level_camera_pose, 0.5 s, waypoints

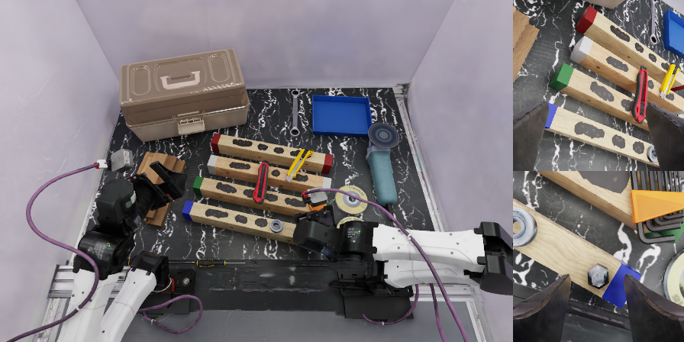R 136 851 304, -20 71 68, 96 0 28, 51. L -235 694 379, 15 36 92, 85 -52 6, 91. Camera 947, -1 86 51, 100 2 0
R534713326480571568596500528051 L441674345515536592585448506091

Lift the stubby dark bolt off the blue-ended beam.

R535717326480572567596499529051 L441673345
